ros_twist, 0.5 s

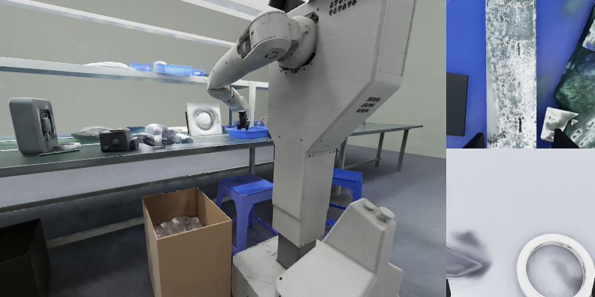R 945 -254 595, 83 9 -54, 11 -99 0, 89. L 733 -203 33, 32 -30 -90, -72 -70 -3, 43. Camera -498 652 206, 86 -47 -20, -48 -88 0

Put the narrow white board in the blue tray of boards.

right_twist: {linear: {x: 0.000, y: 0.000, z: 0.000}, angular: {x: 0.00, y: 0.00, z: 0.00}}
right_gripper: {position: 0.090}
left_twist: {linear: {x: -0.011, y: 0.012, z: 0.138}, angular: {x: 0.01, y: -0.02, z: -0.01}}
left_gripper: {position: 0.062}
